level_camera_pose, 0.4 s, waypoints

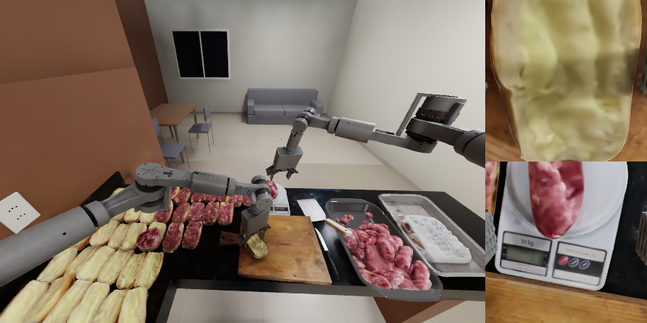R 179 502 621, -3 94 33, 99 -1 12, 73. L 44 648 386, -2 100 3, 85 0 53, 78. Base. Camera 695, 0 55 83, 100 0 0
R545626405497594533599499512073 L511662346498600503585500553078 B500500500

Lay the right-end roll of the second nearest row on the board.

R545626405497595533599499512076 L507646345499600502584500554081
